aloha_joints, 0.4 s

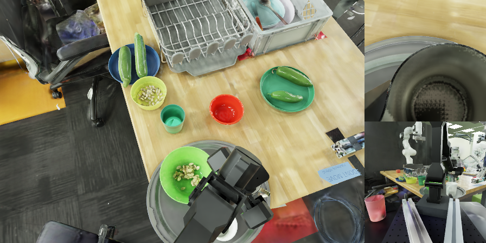R joints -3 88 41 -7 14 18, 361 -63 107, 57 -27 -78, -43 -90 0, 63. Camera 164 6 743, 35 24 -91, 56 -83 0
[-0.059, 1.531, 0.724, -0.115, 0.243, 0.308, 0.74]

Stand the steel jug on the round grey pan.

[-0.062, 1.528, 0.677, -0.064, 0.243, 0.305, 0.66]
